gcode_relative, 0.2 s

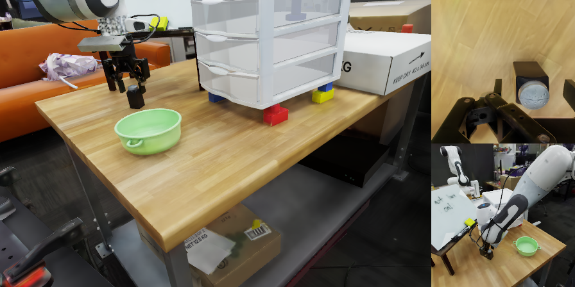R 619 256 53, 3 0 -100, -29 96 -1, 73. Camera 105 -477 321, 67 55 -49, 59 -80 -9

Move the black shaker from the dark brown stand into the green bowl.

G91 G1 X-0.2 Y0.2 Z-5.8 A0.0 B0.0 C0.0 S73.0
